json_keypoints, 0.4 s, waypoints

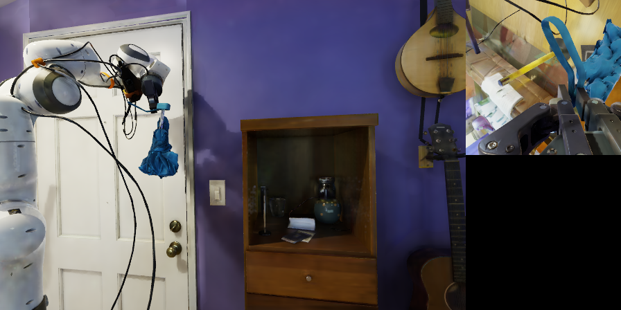R 350 -68 61, -41 -56 -72, 61 42 -67, 13. Camera -155 -722 -97, 84 55 -1, 55 -84 -2
{"arm": {"points": [399.6, -1.3, 147.2, 340.1, -75.1, 71.8, 360.0, -61.4, 49.8]}}

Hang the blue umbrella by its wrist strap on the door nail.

{"arm": {"points": [392.0, -1.6, 149.2, 333.8, -71.2, 70.1, 346.4, -63.6, 56.6]}}
